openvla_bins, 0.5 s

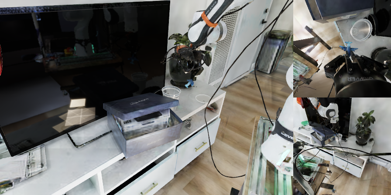R 260 -110 1083, -1 85 53, -29 -51 81, 16. Camera 707, 3 -86 -52

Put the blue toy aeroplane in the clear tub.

90 122 144 145 112 92 0
